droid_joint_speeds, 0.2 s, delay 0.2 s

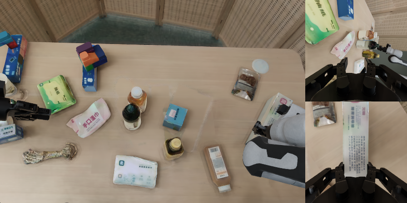R joints -25 -6 -4 -171 -17 179 -26, 333 -406 93, 19 -11 -97, -52 -86 0, 50. L joints 28 20 16 -132 -47 93 26, 355 370 136, 6 -89 -45, 4 -45 89, 45. Camera 112 12 895, 38 -1 -92, 5 -100 3

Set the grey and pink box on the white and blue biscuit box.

[-0.06, -0.01, 0.05, 0.00, -0.06, 0.00, 0.04, 0.89, 0.00, 0.00, 0.00, 0.00, 0.00, 0.00, 0.00, 0.47]
